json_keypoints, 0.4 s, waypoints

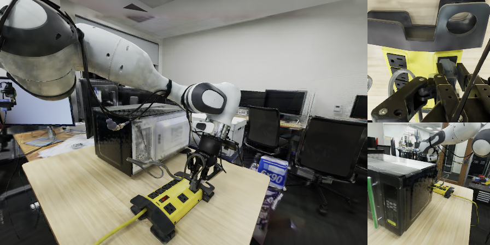R 610 -318 65, -34 11 -93, -8 -99 -9, 24. Camera 224 -530 380, 79 57 -24, 59 -80 5
{"arm": {"points": [650.7, -330.9, 177.3, 611.5, -296.0, 67.2, 608.1, -339.4, 63.3]}}

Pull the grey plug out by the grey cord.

{"arm": {"points": [647.8, -338.4, 221.6, 608.0, -315.6, 110.3, 606.3, -335.7, 108.6]}}
